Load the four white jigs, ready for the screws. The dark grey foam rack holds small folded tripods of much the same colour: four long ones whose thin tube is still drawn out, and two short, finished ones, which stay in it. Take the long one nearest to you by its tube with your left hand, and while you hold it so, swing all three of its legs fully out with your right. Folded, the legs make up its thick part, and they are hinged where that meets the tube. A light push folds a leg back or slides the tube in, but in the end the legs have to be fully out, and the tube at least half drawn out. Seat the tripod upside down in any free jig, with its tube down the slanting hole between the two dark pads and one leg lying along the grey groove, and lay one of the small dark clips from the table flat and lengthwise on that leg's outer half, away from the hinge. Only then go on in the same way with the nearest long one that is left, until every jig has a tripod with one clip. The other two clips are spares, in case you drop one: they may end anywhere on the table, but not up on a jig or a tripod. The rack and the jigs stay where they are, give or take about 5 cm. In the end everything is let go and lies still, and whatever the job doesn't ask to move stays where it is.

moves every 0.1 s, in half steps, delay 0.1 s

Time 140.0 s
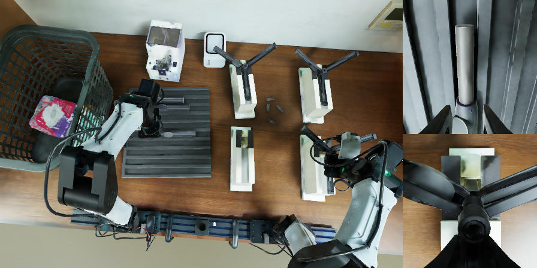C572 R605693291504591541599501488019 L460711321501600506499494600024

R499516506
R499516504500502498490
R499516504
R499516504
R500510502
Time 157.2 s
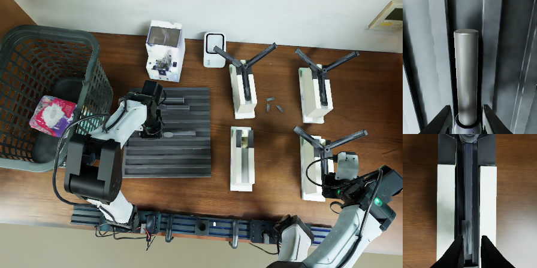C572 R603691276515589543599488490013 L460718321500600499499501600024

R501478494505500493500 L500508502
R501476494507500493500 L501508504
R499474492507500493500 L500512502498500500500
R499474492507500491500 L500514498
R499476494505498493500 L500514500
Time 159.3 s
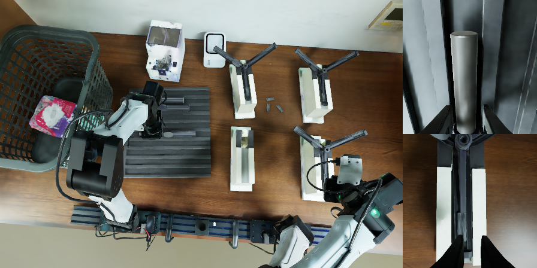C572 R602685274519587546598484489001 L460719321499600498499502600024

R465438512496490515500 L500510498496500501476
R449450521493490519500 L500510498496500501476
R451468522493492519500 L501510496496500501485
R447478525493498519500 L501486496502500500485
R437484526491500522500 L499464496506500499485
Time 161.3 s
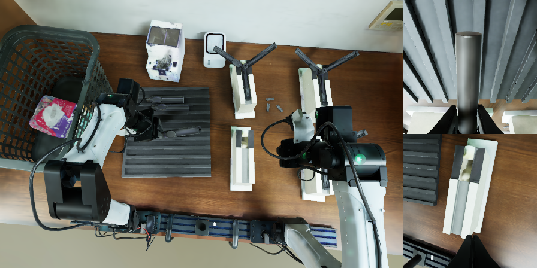C572 R552661291469591527595529510000 L469699313548588496502503600015

R429486524487500520500 L533436468501506457490
R427488524487500520500 L532440472503506459490
R423486527487498520500 L532442474504506463490
R429486526489498518500 L526446475505504467490
R426484528487498520500 L521454480506502475490
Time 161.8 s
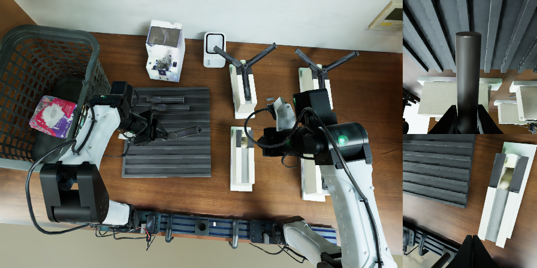C572 R538657296457588520590541511000 L474694310564576492506505600015

R420484531487496522500 L514460486505500483490
R426486528489496520500 L510464486506500487490
R423488527489496520500 L508466489504498489490
R419484527489496520500 L508466489505498491490
R425486526489496520500 L506468487505498491490
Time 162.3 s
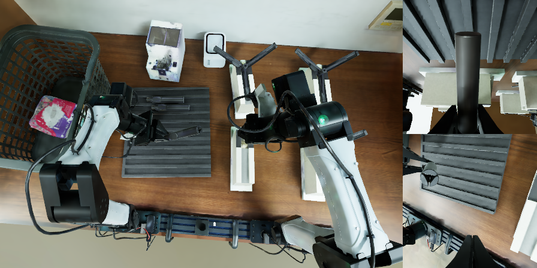C572 R524652302446583514584552513000 L475692309568573492507504600015

R427496522487496520500 L505474491505500493490
R430504519487496518500 L503486493
R437508514488496516500 L504494497
R445516511488496514500 L502498498
R455518507490496512500
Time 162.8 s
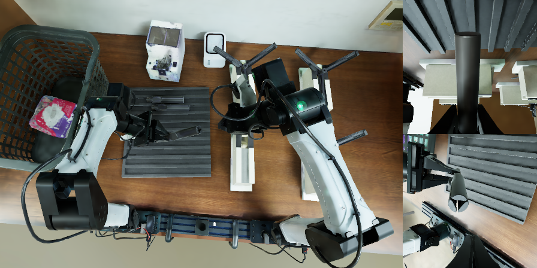C572 R512651305437577509577562513000 L475689308570571494507502600015

R460522504489496510500
R468526503489498506500
R472532501488498504500
R476536500488498504500
R477542498488498502500
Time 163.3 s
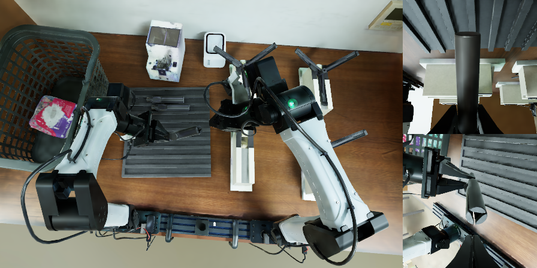C572 R507651307432573508573567514000 L475688308570571494507502600015

R477544496488498502500
R477544496488498502500
R481540495488498500500
R487534494488498498500
R489532496489498498500
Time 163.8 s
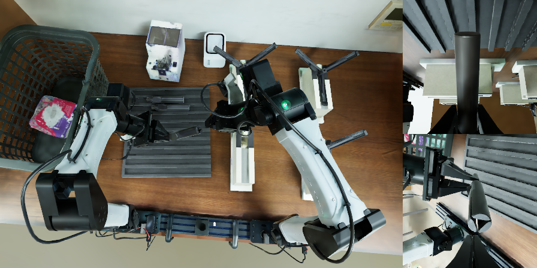C572 R505653307430571507571569514000 L475688308570571494507502600015

R489532496489498498500
R491530495489498498500
R491530495491498497500
R493528497491500497500
R496518499
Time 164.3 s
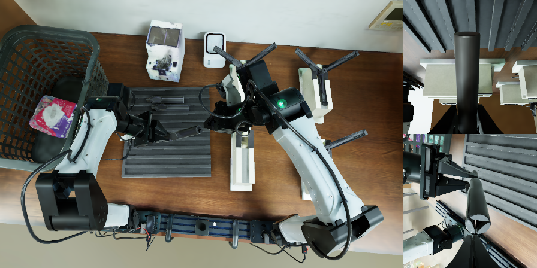C572 R504656306431572503572569512000 L475688308570571494507502600015

R498506500
hold
hold
hold
R497508507490512502514
R496516513478522502508
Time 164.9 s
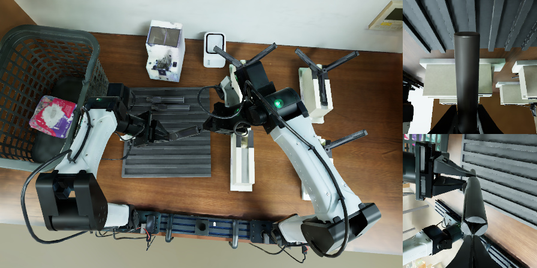C572 R504657307431572504572569510003 L475688308570571494507502600015

R493522509478520500500
R491520506484514499500
R488516500492508499500
R490514500496504501500
R492516499
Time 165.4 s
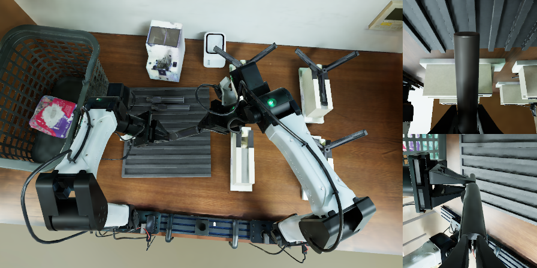C572 R501660308430572503572570498006 L475688308570571494507502600015

R492516499
R492510501
R494508501 L502496502
R495506505 L504494501
R496508511 L504494501
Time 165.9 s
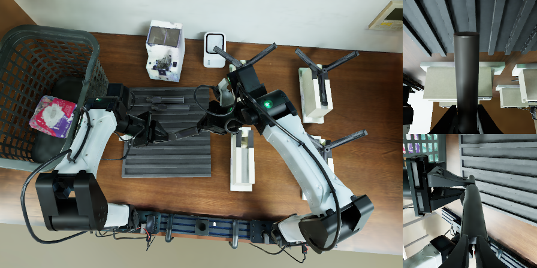C572 R500662309430571503571570496006 L475689308569573494506502600015

R495508519 L505494503
R496506527 L505494503
R494502539502500498505 L507492503501500494490
R494502550502500498505 L510492500501500492490
R490506562 L512492500501500494490
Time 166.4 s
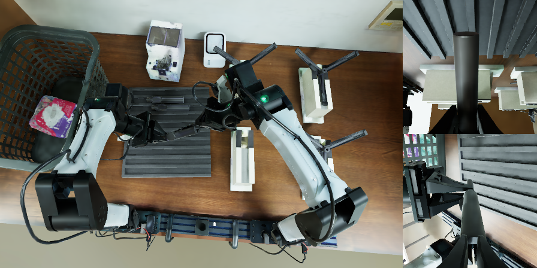C572 R499663314430572503572570494010 L473690308568574495505502600015

R485508567 L512492500501500494490
R477520569 L510494500
R470530566 L508494501
R460542555 L504496501
R455542548 L492504503
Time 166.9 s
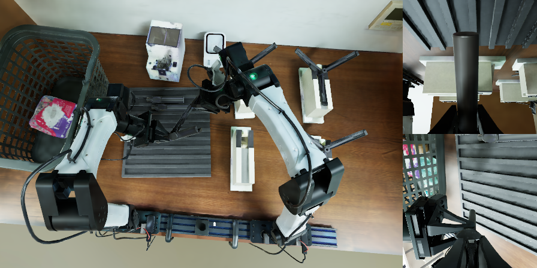C572 R495670328431573501572569493010 L477687307573568494507502600015

R451530536506496501500 L484512503500498510490
R452524528508498501500 L484512503500500510490
R458520515506500501500 L486512502500500510490
R465520510 L487510504499500508490
R481512505 L490508504501500506490
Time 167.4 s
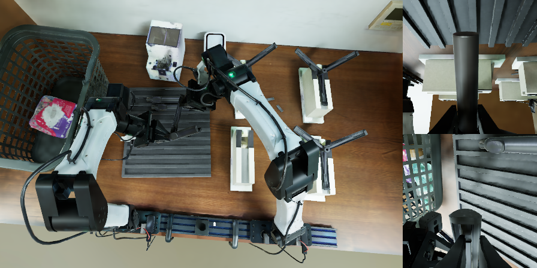C572 R486678332430572501572570496011 L475688308571570495505502600015

R488508502 L498506500
R513486494
R534466484
R553446463502502498489
R566422445506500501489
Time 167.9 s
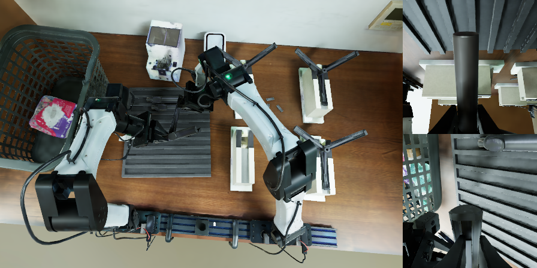C572 R487679329432574498574567493000 L475689308569572494506502600015

R560410448513500504500
R548418458515500506500
R535444464511500504500
R529466469
R526472475
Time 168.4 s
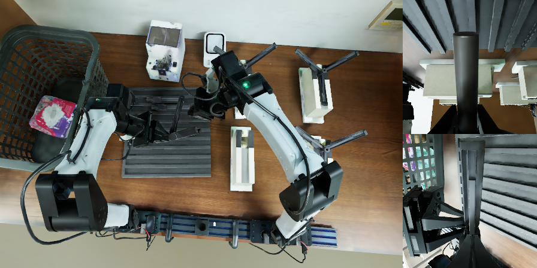C572 R493669320431573501573569495000 L475688308570571494506502600015

R523468482
R523464482506500501500
R523464482506500501500
R523464482507500503500
R523464482509500503500
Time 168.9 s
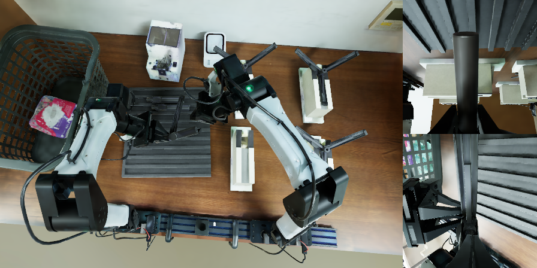C572 R495668317432573500573568495000 L475688308570571494506502600015

R522466484509500503500
R520470489509500503500
R517472493506500501500
R515476495506500501500
R516474497506500501500
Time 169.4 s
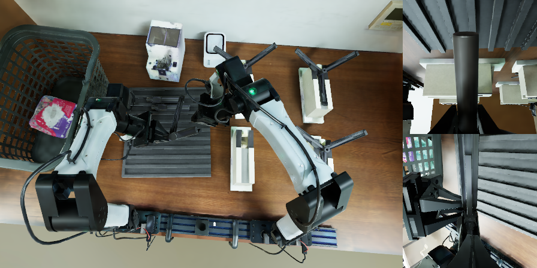C572 R496667315432573500573568495000 L475688308570571494506502600015

R514474500509500503500
R512474500509500503500
R508478501507500503500
R504490499
hold
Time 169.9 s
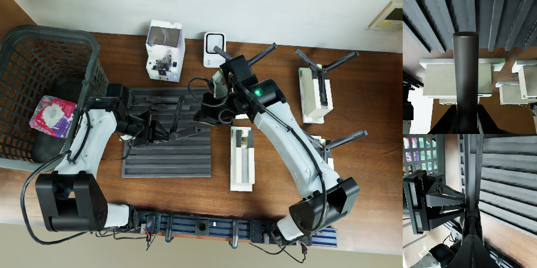C572 R497664315431572502572569497000 L475688308570571494506502600015

hold
hold
R501500484
R503500467498502500500
R499502454
R495502454
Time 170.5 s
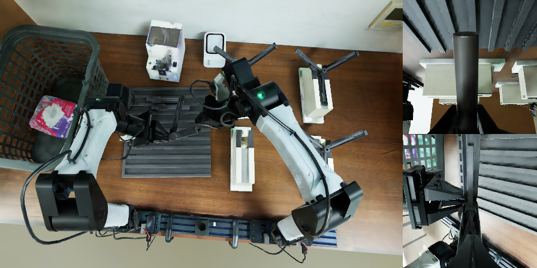C572 R499663312430572503572570497000 L475688308570571494506502600015

R485512458498502498514
R480522465495502497507
R473536470497502496516
R467548469495504495512
R462556468495504495530
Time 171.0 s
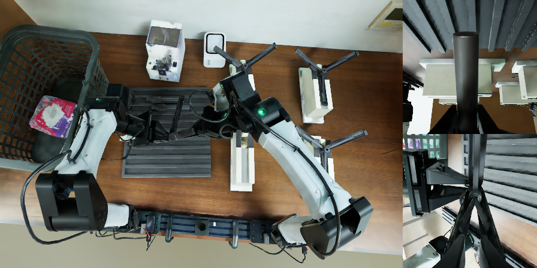C572 R495665305429570503570571499019 L475689308570571494506502600015

R458560468495504493523
R457564475495506493533
R456566479495506493523
R457566485495506493533
R458568491492506491523
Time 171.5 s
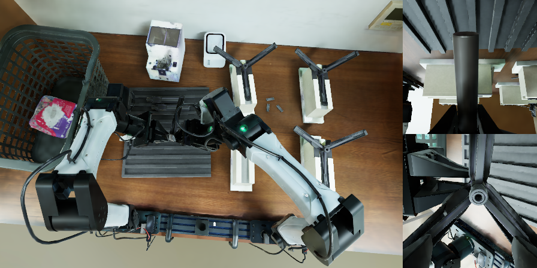C572 R486673300428569503569572500075 L475689308570571494506502600015

R457576497492506491523
R454588503492506489513
R470580501490506487507
R486566500490506485500
R496552501492506487500
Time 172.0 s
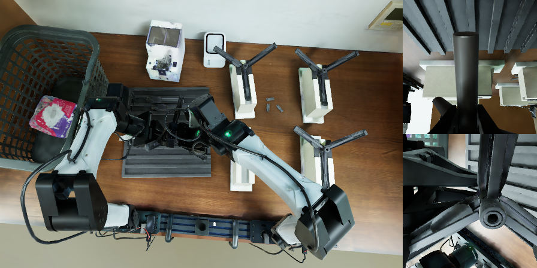C572 R480679300427568503569573500098 L475689308569572494506502600015

R496550499494506487500 L502496500
R524520496494506487500 L502496500
R552490494494504489500 L502496500
R552482496496504490500 L502496500
R534462507506502501500
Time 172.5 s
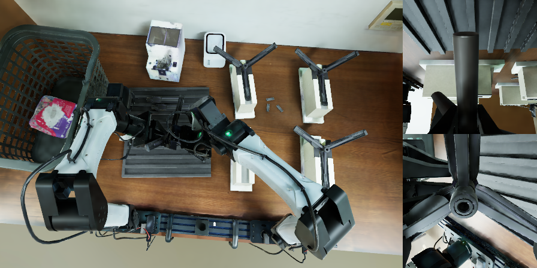C572 R486681298433574500574567493098 L476688308571570494506502600015

R514466512521490505500
R507482515531478505500 L496502501
R505492517539470504500 L496504501
R503498518543468505500 L496504499
R504508513543466503495 L496502501
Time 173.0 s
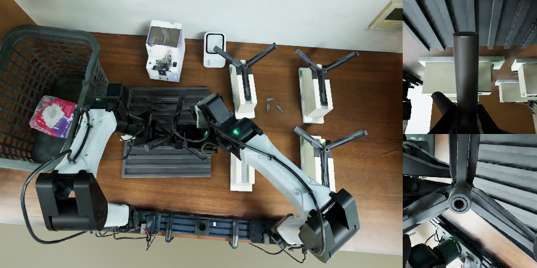C572 R487679301431572504572568512098 L476688308571570494506502600015

R508512511541466501495 L496502501
R506510511543464501490 L496502501
R504510512543464501493 L496502501
R499512508543464501490
R497514507542464499493
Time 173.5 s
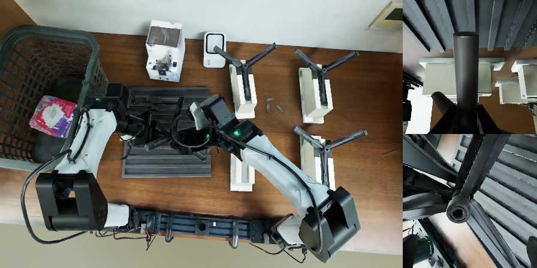C572 R487682303430571507566562543084 L475689308570571494506502600015

R497516505540464499490
R493518505540464499493
R490520504538466500491
R490522500536468498493
R491522497528474497500
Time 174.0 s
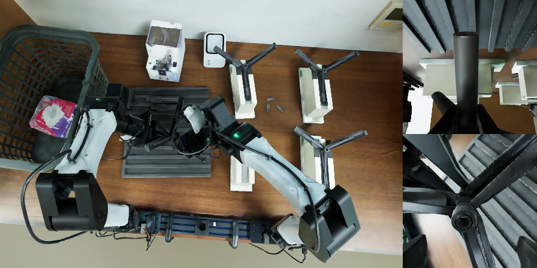C572 R486683304427568510554548570069 L475689308570571494506502600015

R491524497526474496493
R488526498528474495494
R487528496524476496500
R491526493513482496500
R493522493508490497500
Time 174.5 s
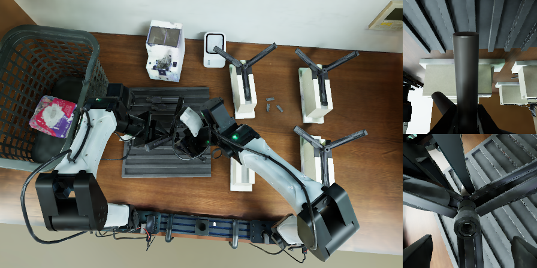C572 R484685305426566511544535583062 L475689308570571494506502600015

R493518495504494497500
R495518493
R495516493
R495514497
R498510498
